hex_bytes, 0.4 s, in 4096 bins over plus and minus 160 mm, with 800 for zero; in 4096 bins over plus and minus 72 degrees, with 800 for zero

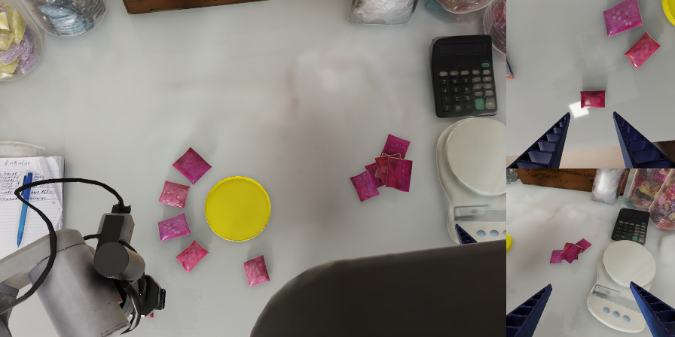R 345 764 155, -31 58 75, 92 0 39, 103. L -187 846 44, 0 100 7, 100 1 -4, 60. Camera 919, 0 96 28, 100 0 0

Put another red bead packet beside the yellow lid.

8008008008008008000007A580EA508028DF7FF6A7
